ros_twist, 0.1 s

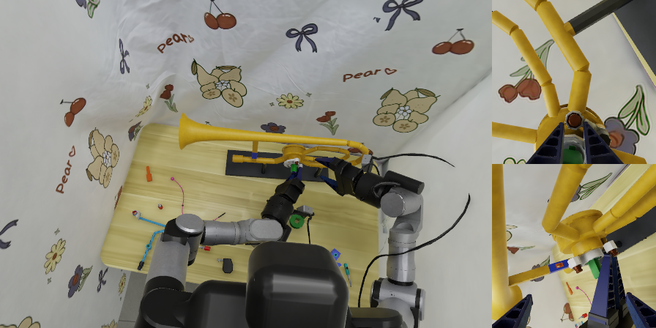R 493 -166 254, 58 63 -52, -36 -37 -86, 80. L 522 -109 160, 87 -42 -25, -1 50 -87, 19. Camera 20 56 1292, 41 2 -91, 7 -100 1

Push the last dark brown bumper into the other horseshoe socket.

right_twist: {linear: {x: 0.000, y: 0.000, z: 0.000}, angular: {x: 0.00, y: 0.00, z: 0.00}}
right_gripper: {position: 0.079}
left_twist: {linear: {x: -0.023, y: -0.004, z: 0.007}, angular: {x: 0.00, y: 0.00, z: 0.00}}
left_gripper: {position: 0.019}
